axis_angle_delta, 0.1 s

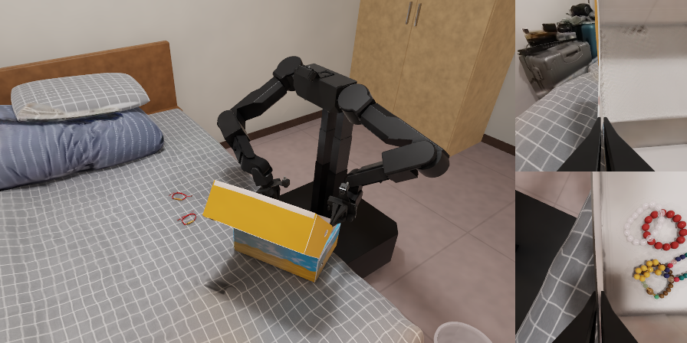R 321 131 94, -20 43 -88, 91 42 0, 4. L 321 446 222, 91 40 -13, 40 -92 -2, 3. Camera 1067 1112 1097, -46 -69 -56, -83 55 0

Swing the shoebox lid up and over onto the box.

right position: 0.0 -0.1 0.0; rotation: -0.03 1.00 -0.05 0.1; gripper: 0.0
left position: -1.5 -1.2 -3.0; rotation: 0.43 -0.89 -0.14 3.7; gripper: 0.0
